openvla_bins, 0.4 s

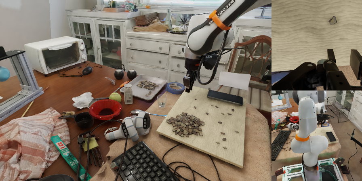R 272 -9 814, 3 86 50, -63 41 -66, 27. Camera 501, 0 -86 -51

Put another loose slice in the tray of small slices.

141 145 132 127 127 127 76
